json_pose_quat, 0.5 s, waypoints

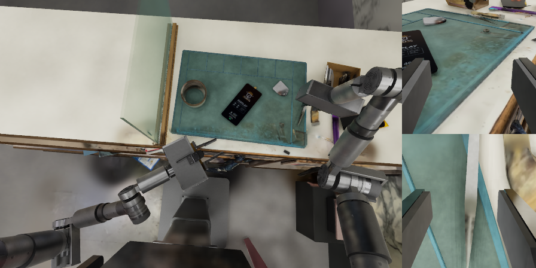R 514 -385 308, 16 -6 -99, -33 -94 0, 32. L 342 -67 326, 53 -84 -15, -85 -53 -1, 40. Camera 250 -24 997, 20 1 -98, 8 -100 0
{"right": {"position": [0.514, -0.385, 0.308], "rotation": [0.015, 0.982, -0.167, 0.085], "gripper": 0.032}, "left": {"position": [0.342, -0.067, 0.326], "rotation": [0.314, 0.662, -0.369, 0.572], "gripper": 0.040}}

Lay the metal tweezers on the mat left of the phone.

{"right": {"position": [0.506, -0.388, 0.273], "rotation": [0.018, 0.978, -0.191, 0.084], "gripper": 0.022}, "left": {"position": [0.343, -0.069, 0.331], "rotation": [0.317, 0.661, -0.366, 0.573]}}
